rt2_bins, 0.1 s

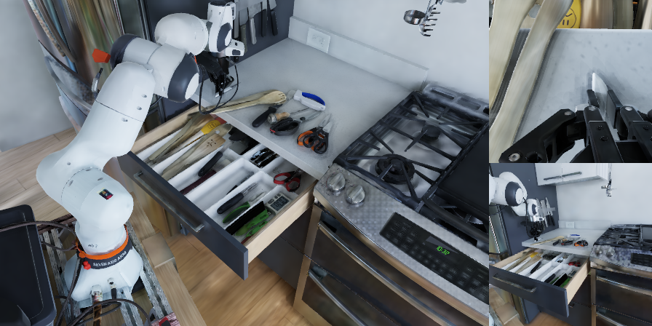R 572 475 16, -4 2 -100, -28 96 3, 15. Camera 33 -660 873, 35 61 -71, 87 -50 0

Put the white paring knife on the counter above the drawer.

0 128 128 128 128 128 128 255
